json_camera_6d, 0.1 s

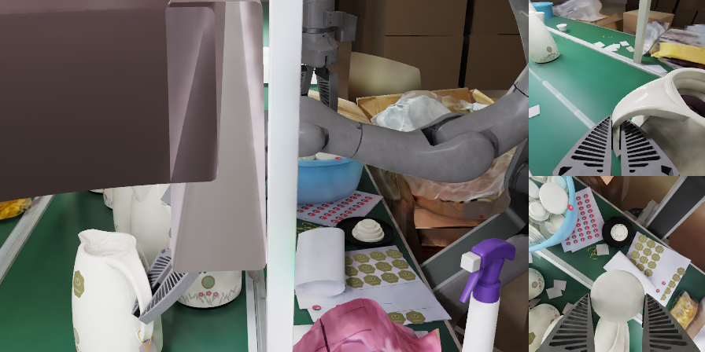R 99 -116 1327, 1 92 38, 62 30 -73, 84. L -182 206 1000, -56 80 -23, -67 -27 70, 12. Camera 714, 0 -93 -38
{"right": {"position": [0.099, -0.116, 1.327], "rotation": [0.785, -0.240, 0.571, 0.620, 0.296, -0.727], "gripper": 0.084}, "left": {"position": [-0.182, 0.206, 1.000], "rotation": [-0.494, -0.539, -0.683, -0.667, -0.270, 0.695], "gripper": 0.012}}

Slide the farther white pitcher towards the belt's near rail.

{"right": {"position": [0.100, -0.116, 1.327], "rotation": [0.784, -0.240, 0.572, 0.620, 0.297, -0.726], "gripper": 0.060}, "left": {"position": [-0.167, 0.210, 0.979], "rotation": [-0.439, -0.524, -0.730, -0.740, -0.249, 0.624], "gripper": 0.000}}
